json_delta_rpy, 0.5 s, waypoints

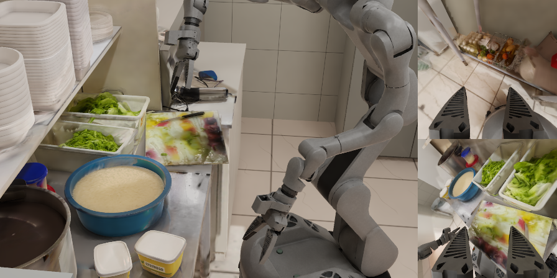R 527 -289 202, 35 48 -80, 21 -87 -44, 119. L 436 241 -191, 48 2 -88, 2 -100 -1, 119. Base. Camera 1054 1513 1101, -29 -81 -52, -94 34 0

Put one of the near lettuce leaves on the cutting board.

{"right": {"position": {"x": 0.2, "y": -0.2, "z": 0.1}, "rotation": {"roll": -0.1, "pitch": 0.0, "yaw": -0.1}}, "base": {"forward": 25.1, "left": 1.0, "turn_left": 1.6}}
